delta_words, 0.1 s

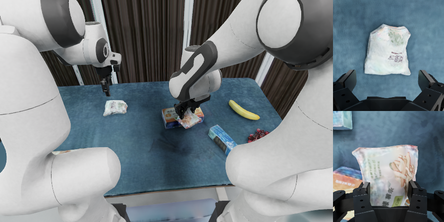R 95 642 627, -1 100 0, -87 0 -49, 46. L -293 614 779, 0 100 0, 10 0 -99, 85. Camera 749, 0 70 71, 100 0 0

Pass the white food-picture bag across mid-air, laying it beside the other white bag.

R right 4 up 3 near 5 ccw 1 open 1 L right 0 tipaway 0 open 1
